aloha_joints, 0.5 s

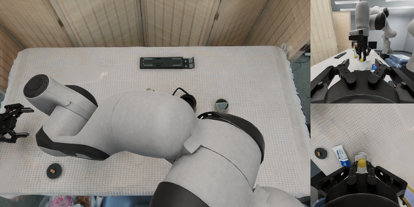R joints 20 38 32 -98 -24 128 -37, 453 241 103, -1 -1 -100, 81 -59 0, 28. L joints 69 52 -28 -95 -37 74 95, 457 423 164, -1 -100 0, -100 1 1, 85. Camera 209 -41 855, 39 -1 -92, -6 -100 -2
[1.201, 0.903, -0.492, -1.653, -0.651, 1.283, 1.663, 1.00, 0.353, 0.661, 0.552, -1.707, -0.423, 2.237, -0.648, 0.33]

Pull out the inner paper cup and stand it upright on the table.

[1.201, 0.903, -0.492, -1.653, -0.651, 1.283, 1.663, 1.00, 0.353, 0.661, 0.551, -1.708, -0.423, 2.239, -0.648, 0.50]
